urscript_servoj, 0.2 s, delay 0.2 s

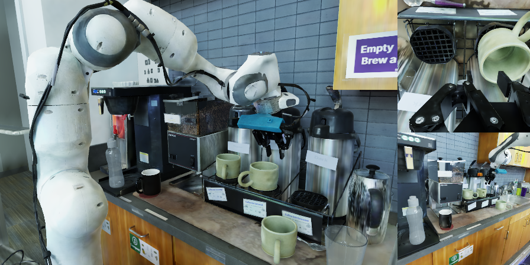R joints -11 1 -9 -117 9 136 -24, 602 -196 252, 34 -1 -94, 2 100 0, 42. Camera -215 -558 498, 74 64 -19, 65 -76 -2
servoj([-0.1929, 0.0102, -0.1508, -2.0358, 0.1503, 2.3703, -0.4207])
rq_move(130)

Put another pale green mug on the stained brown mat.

servoj([-0.1792, 0.1069, -0.1493, -2.0042, 0.1432, 2.3844, -0.4029])
rq_move(129)
